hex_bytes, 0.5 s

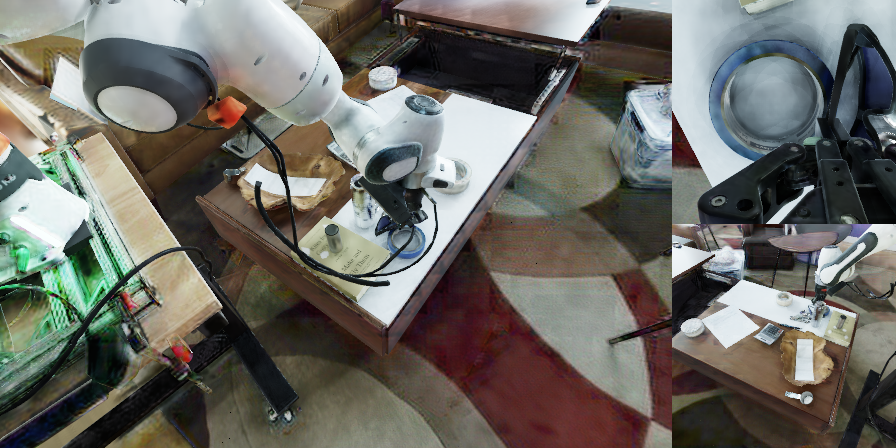R 87 704 538, -8 100 2, -52 -6 85, 5. Camera 746, -9 79 61, 99 12 0

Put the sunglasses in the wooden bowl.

8068067E17FF7FC7FAFF6
